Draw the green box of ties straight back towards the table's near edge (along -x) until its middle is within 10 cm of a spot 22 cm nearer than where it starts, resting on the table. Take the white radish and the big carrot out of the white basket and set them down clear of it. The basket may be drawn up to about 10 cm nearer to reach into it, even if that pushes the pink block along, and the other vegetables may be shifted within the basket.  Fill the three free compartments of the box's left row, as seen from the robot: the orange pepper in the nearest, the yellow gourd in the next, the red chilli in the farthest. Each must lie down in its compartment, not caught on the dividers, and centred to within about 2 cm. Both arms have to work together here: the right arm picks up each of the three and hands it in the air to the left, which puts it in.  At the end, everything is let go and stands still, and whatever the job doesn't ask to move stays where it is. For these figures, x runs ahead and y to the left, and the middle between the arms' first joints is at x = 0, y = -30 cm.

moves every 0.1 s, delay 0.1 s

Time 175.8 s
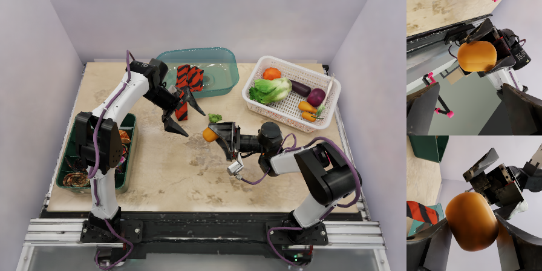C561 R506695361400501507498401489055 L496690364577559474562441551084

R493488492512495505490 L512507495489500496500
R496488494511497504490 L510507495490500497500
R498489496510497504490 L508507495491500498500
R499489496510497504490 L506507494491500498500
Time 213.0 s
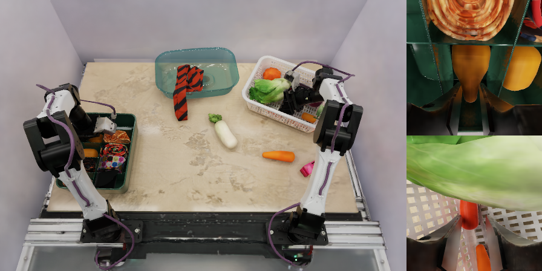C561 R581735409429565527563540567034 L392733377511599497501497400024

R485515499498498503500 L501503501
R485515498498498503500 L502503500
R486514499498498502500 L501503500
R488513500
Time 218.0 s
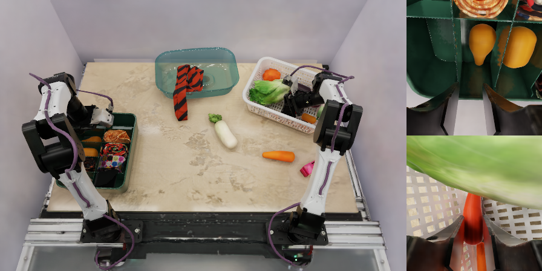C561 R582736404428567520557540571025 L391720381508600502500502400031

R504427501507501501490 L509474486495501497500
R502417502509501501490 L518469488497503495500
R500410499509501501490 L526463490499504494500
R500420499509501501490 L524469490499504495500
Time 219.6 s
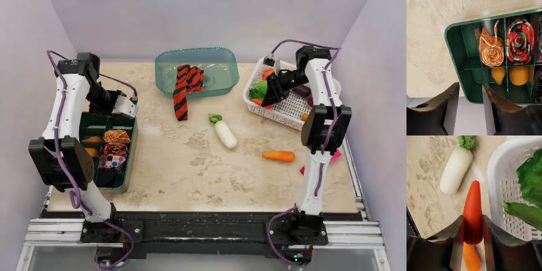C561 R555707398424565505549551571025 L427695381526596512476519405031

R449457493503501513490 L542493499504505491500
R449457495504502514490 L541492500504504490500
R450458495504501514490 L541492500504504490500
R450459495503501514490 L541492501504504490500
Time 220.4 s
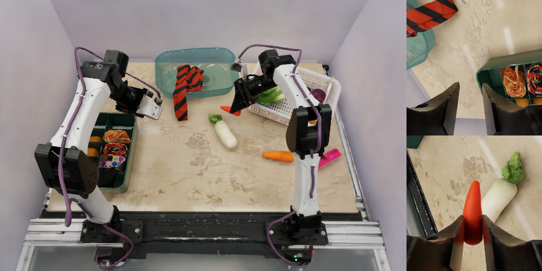C561 R526707391419559494541564565025 L452690382540590517464533413031

R450455495503500516490 L540492503505505490500
R450457494502500516490 L540493503505505490500
R450456494502499516490 L539495504505505490500
R453456495502499516490 L537497504504504491500
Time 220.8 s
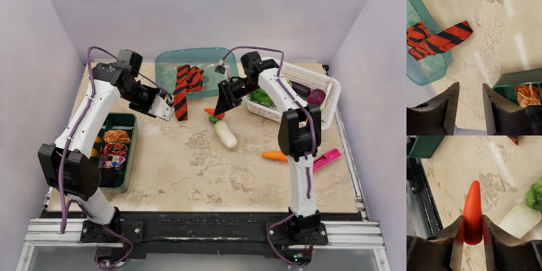C561 R509706388416554490536569563025 L466687383549585520459542419032

R465457498503499515490 L527499503503502493500
R471460499502500514490 L522500503502502493500
R476463500502500513490 L518504503502501494500
R477465500502500513490 L516505502501501494500
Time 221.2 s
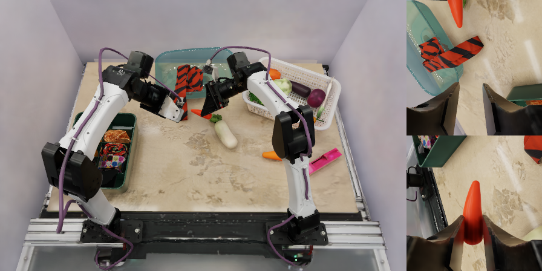C561 R500704387414550489533571562025 L473687384553582521458546422032

R478467499502499512490 L516504502501501495500
R480469498502498512490 L514501502501501495500
R484470499502498511490 L512501502501501495500
R486472500502498511490 L510503501500501495500
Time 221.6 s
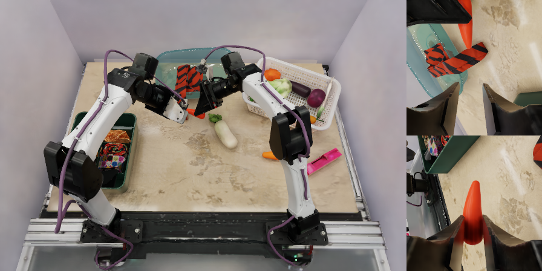C561 R495703386413547488531573561025 L477688384555581521457549424032

R487473501502498511490 L509504500500500496500
R486474501502498511490 L509503500500500496500
R486474501502498510490 L509503500500500496500
R489473501502498510490 L507501500499500496500
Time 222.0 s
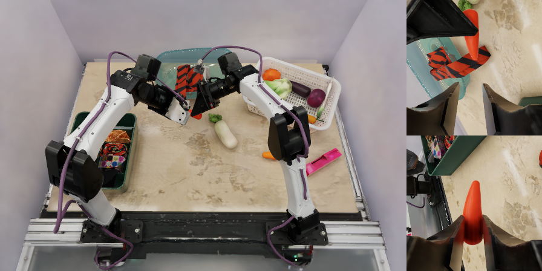C561 R492703385412546487530574560025 L479689385557580521457551426032

R492472502503498510490 L504501500499500497500
R495471503504498510490 L503500500499500497500
R496470504505499510490 L503501499499499497500
R496470504505498510490 L503501499499499497500
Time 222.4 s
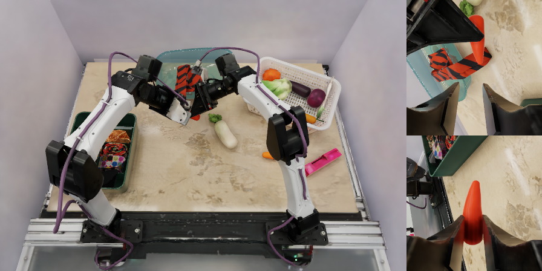C561 R491703385412546486530575559025 L480689385557579522457551426032

R496470504504498510490 L503501499499499497500
R497472503504498509490 L502500499
R498475503504499507490
R500480503504500505490
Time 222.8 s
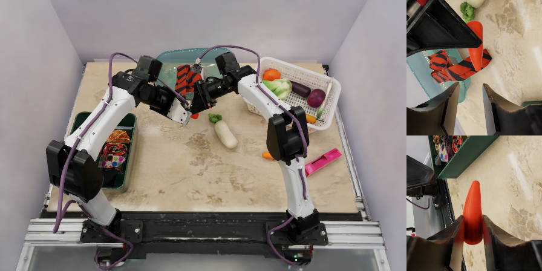C561 R489700385410541486525576560025 L480690385558578521458551425032

R502485502503500503490
R502487501503501502490
R502489500
R502491500
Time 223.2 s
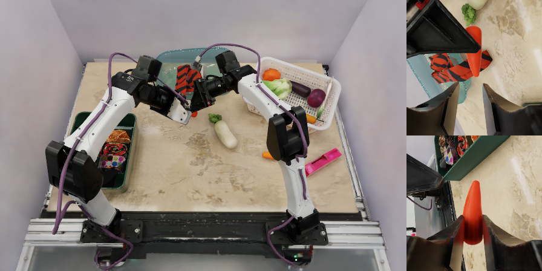C561 R488698385409538486522576561025 L481689384559578521459552425032

R502497499
R502505499
R502510499497500498490
R501511499497500498490
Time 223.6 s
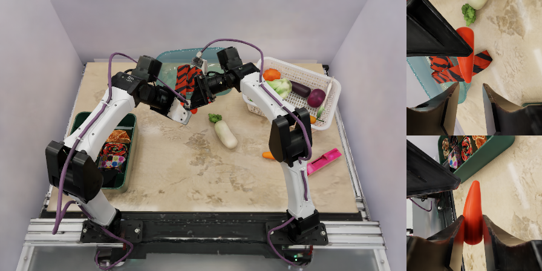C561 R489693386408537487521574564025 L481689384559578521459552425032

R501511499497500498490
R501511499497500498490
R501510499497500498490
R501510499497500498490
R501509499498500498490
R500509500
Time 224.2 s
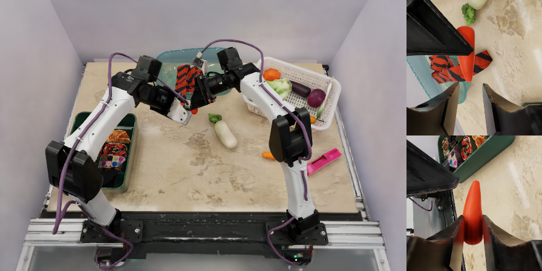C561 R489694385408537487521574564025 L481689384559578521459552425032

R500508500
R500507501
R500507501
R500504501
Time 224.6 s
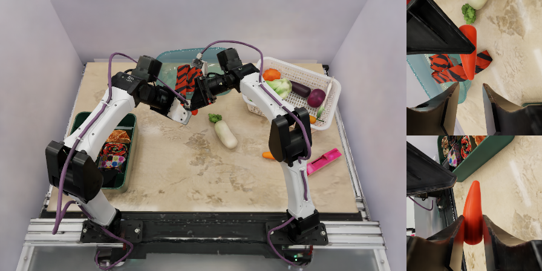C561 R489695385408538486522575562025 L481689384559578521459552425032

R500502501
hold
hold
hold
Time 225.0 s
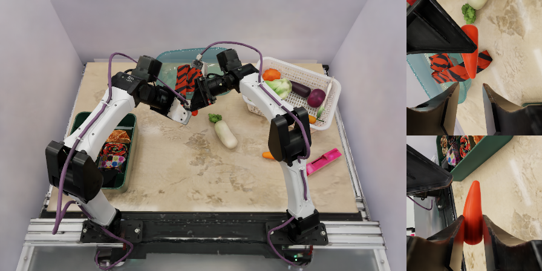C561 R489696385409538486522575562025 L481689384559578521459552425032

L503506502498499497514
L507511503496498493514
L510515505496498493510
L512513507497498493500
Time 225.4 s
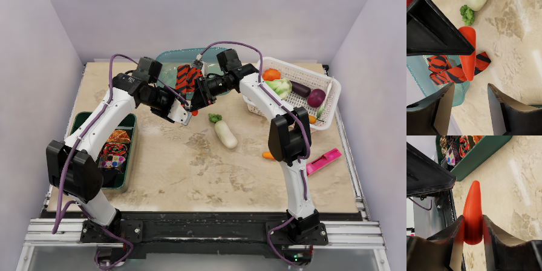C561 R489696385409538486522575563025 L482692384561577520460551423045

L512510509499499495500
L510509508499499496500
L509511507498500497500
L508514507498500498500
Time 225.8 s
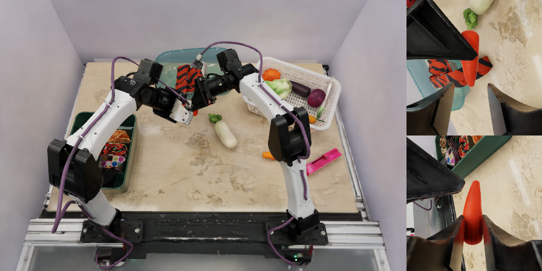C561 R489696385409539487522575563025 L483692385563575522463553424045

L509516507
L510517506
L510515506
L509512504
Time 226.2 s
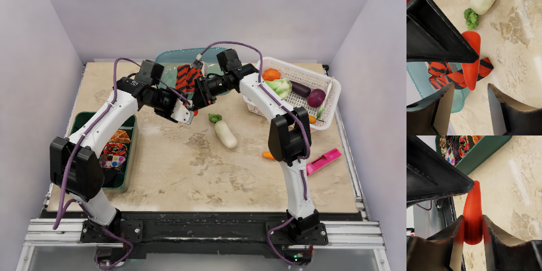C561 R489696385409539487522575563025 L484694387563575522464553423045

L508510503
L507509502
L507509501
L507509501
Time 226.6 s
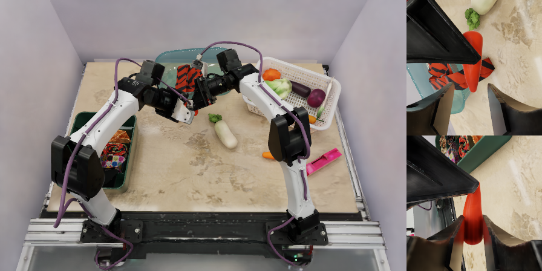C561 R489696385409539486522575563025 L484695387563574522464553423045

L506508500
L505505500
L502501500
hold
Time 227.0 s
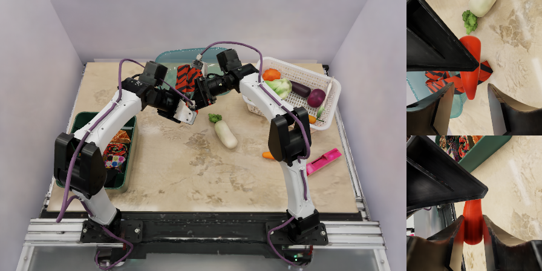C561 R489696385409539486522575563025 L485697388563575520464552422045

hold
hold
hold
L500500500500500500463
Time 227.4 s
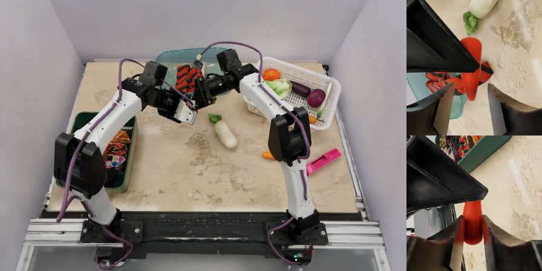C561 R489696385409539486522575563025 L486697388564574520464552423045

L500500500500500500463
L500500500500500500474
L500499501501500500488
L500498501501500500488
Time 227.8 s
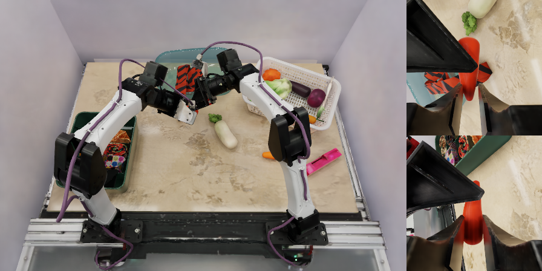C561 R489696385409539487522575563025 L486698387564575520464551422020

L500499501501500500488
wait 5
R500499500500500500526
R500499500499500500526
R500499500499500500522
hold
